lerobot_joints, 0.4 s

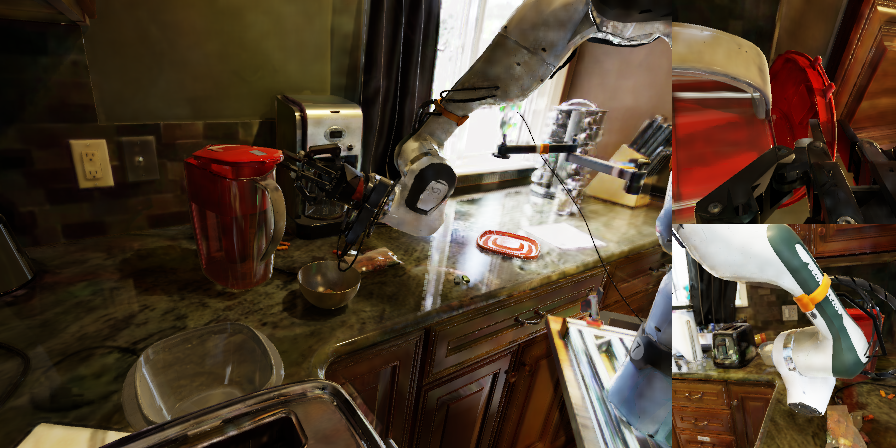R joints -45 20 27 -133 130 91 -80, 661 -14 267, 78 48 41, -40 -13 91, 13. Camera 343 594 413, 31 -87 -37, -94 -35 4
{"j1.pos": -44.7, "j2.pos": 19.6, "j3.pos": 27.1, "j4.pos": -132.8, "j5.pos": 130.2, "j6.pos": 91.1, "j7.pos": -79.6, "grip.pos": 16}

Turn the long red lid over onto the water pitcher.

{"j1.pos": -44.4, "j2.pos": 20.8, "j3.pos": 26.6, "j4.pos": -133.1, "j5.pos": 130.3, "j6.pos": 91.8, "j7.pos": -80.2, "grip.pos": 34}
